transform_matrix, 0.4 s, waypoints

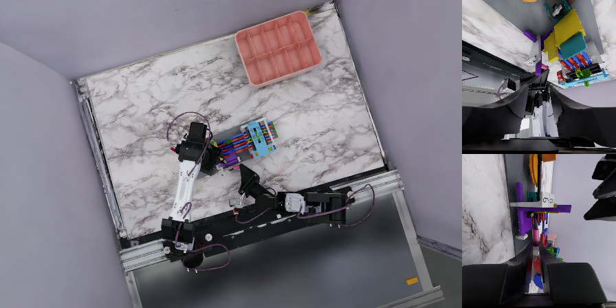R 231 8 73, 77 56 -29, 31 6 95, 12. L 276 89 168, -16 -20 -97, 76 -65 1, 44. Camera 228 49 1462, 5 -1 -100, -29 -96 0
right matrix: -0.553 0.313 0.772 0.231 0.824 0.064 0.563 0.008 0.126 0.948 -0.293 0.073; gripper: 0.012
left matrix: 0.628 0.763 -0.157 0.276 0.736 -0.647 -0.198 0.089 -0.252 0.009 -0.968 0.168; gripper: 0.044

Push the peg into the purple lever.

right matrix: -0.554 0.304 0.775 0.232 0.819 0.034 0.572 0.011 0.148 0.952 -0.267 0.078; gripper: 0.000
left matrix: 0.628 0.763 -0.157 0.276 0.736 -0.647 -0.198 0.089 -0.253 0.009 -0.967 0.168; gripper: 0.045
